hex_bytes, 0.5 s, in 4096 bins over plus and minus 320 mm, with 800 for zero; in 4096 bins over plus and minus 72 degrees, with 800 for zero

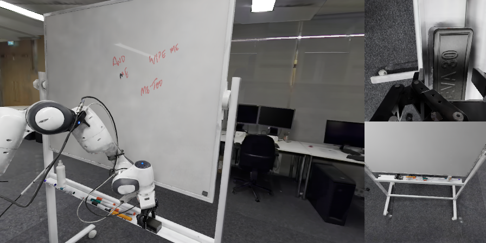R -121 662 809, 9 98 18, 47 -20 86, 69. Camera 680, 1 17 99, 100 -7 0

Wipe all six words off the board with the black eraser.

8048058067FF80280A38A
